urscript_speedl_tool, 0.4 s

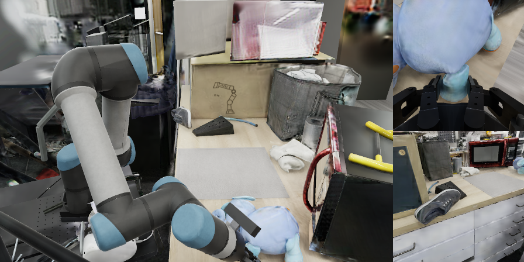R 138 617 495, 52 77 37, 57 1 -82, 38. Camera 657, 0 45 89, 100 0 0

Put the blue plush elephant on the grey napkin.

speedl(in_tool([0.053, -0.021, -0.069, 0.00, 0.00, 0.00]), a=5)
rq_move(254)
